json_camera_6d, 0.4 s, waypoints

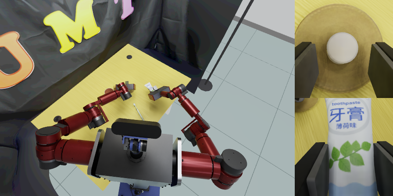R 49 -49 1300, -38 -12 92, 84 -45 29, 32. L -165 -86 1415, 8 2 100, 100 -3 -8, 40. Camera 1209, 2 -52 -85
{"right": {"position": [0.049, -0.049, 1.300], "rotation": [-0.378, -0.884, -0.275, 0.844, -0.451, 0.291], "gripper": 0.032}, "left": {"position": [-0.165, -0.086, 1.415], "rotation": [-0.029, -0.999, 0.018, 0.996, -0.030, -0.079], "gripper": 0.040}}

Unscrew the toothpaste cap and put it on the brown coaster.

{"right": {"position": [0.053, -0.051, 1.299], "rotation": [-0.377, -0.885, -0.274, 0.843, -0.450, 0.295], "gripper": 0.026}, "left": {"position": [-0.166, -0.088, 1.412], "rotation": [-0.025, -1.000, 0.017, 0.997, -0.026, -0.077], "gripper": 0.039}}
